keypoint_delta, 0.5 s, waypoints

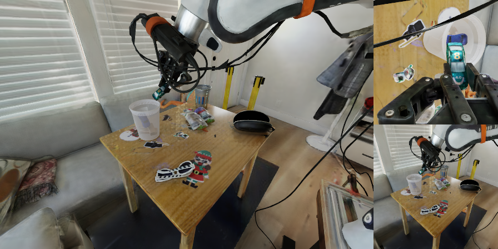R -70 150 479, -44 87 23, -63 -48 61, 26. Camera 376, 0 52 85, 100 -1 0

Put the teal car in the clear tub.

R421495533515491546541517506
